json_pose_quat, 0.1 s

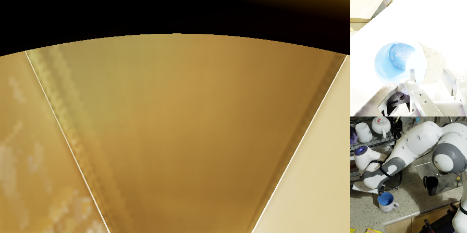R 478 245 285, -9 -6 -99, 77 63 -11, 44. Camera 531 805 1510, -12 -76 -64, -99 15 0
{"arm": {"position": [0.478, 0.245, 0.285], "rotation": [0.028, -0.426, -0.903, 0.049], "gripper": 0.044}}

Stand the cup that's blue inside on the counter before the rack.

{"arm": {"position": [0.483, 0.248, 0.284], "rotation": [0.026, -0.428, -0.902, 0.049], "gripper": 0.045}}
